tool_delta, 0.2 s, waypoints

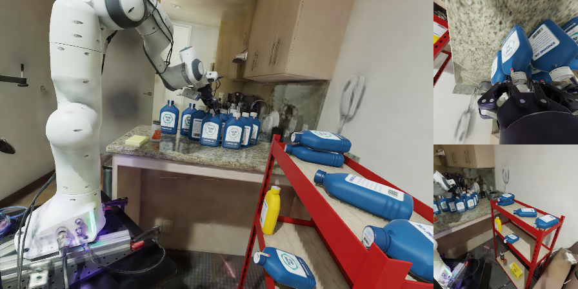R 9 146 1160, 49 78 39, -59 -4 81, 40. Camera 342, 4 27 96, 99 -15 0

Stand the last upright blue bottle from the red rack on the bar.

R503499501500501500533
